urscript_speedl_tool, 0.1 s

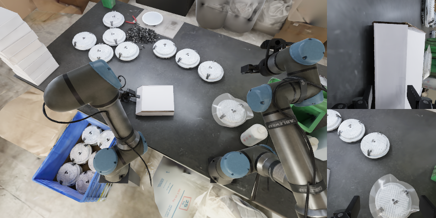R 425 620 518, 2 87 49, 100 -1 -3, 88. L -161 1000 597, 86 50 1, 50 -86 1, 56. Camera 1041, 2 89 46, 100 -2 0

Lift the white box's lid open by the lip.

speedl(in_tool([0.000, 0.000, 0.000, 0.00, 0.00, 0.00]), a=5) # right
rq_move(0) # right
speedl(in_tool([0.006, 0.011, 0.014, -0.01, -0.01, 0.02]), a=5) # left
rq_move(91) # left
